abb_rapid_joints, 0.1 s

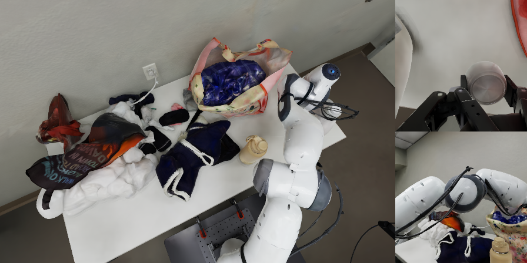R joints -40 53 -15 -63 18 130 8, 553 -629 125, 20 -16 -97, 90 41 12, 46. Camera 287 60 1081, 30 -14 -94, -43 -90 0
MoveAbsJ [-40.5,53.2,-14.5,-62.5,17.6,129.5,8.0], vmax, fine, tool0;
g_MoveTo 46.2;

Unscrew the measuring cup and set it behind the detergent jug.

MoveAbsJ [-41.5,60.6,-13.3,-57.9,19.5,135.1,9.9], vmax, fine, tool0;
g_MoveTo 5.4;
